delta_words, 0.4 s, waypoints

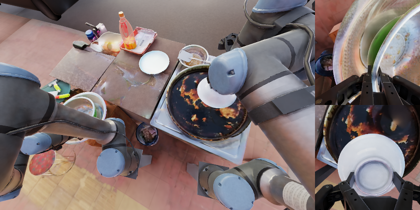R 236 446 284, 1 100 0, 100 -1 6, 79. L -551 684 166, -13 90 41, -60 -40 70, 12. Camera 759, -9 91 41, 100 10 0

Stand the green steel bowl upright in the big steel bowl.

R right 0 tipaway 0 close 41 L right 6 down 28 away 1 tipaway 2 tipright 2 close 12
